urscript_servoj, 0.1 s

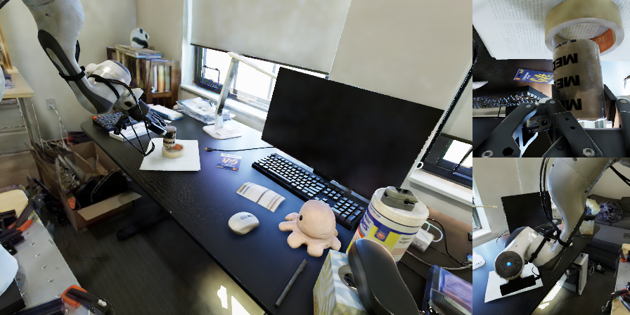R joints 61 45 -25 -104 -60 140 131, 612 302 103, 63 -47 -61, 59 80 -1, 45. Camera 68 -457 491, 71 53 -45, 65 -75 13
servoj([1.0600, 0.7924, -0.4350, -1.8095, -1.0429, 2.4392, 2.2935])
rq_move(126)

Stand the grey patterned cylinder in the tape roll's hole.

servoj([1.0657, 0.8326, -0.4491, -1.7537, -1.0460, 2.4066, 2.3045])
rq_move(241)
